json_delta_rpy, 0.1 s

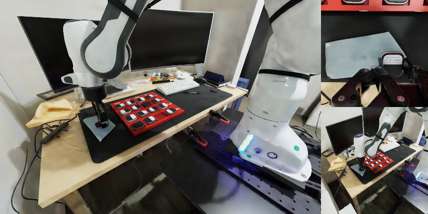R 456 361 46, 0 3 -100, -99 13 0, 40. Camera -3 475 368, 61 -60 -52, -70 -72 1

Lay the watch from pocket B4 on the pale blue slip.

{"arm": {"position": {"x": 0.3, "y": 0.3, "z": -2.5}, "rotation": {"roll": 0.2, "pitch": -0.1, "yaw": 0.1}, "grip": 0.31}}
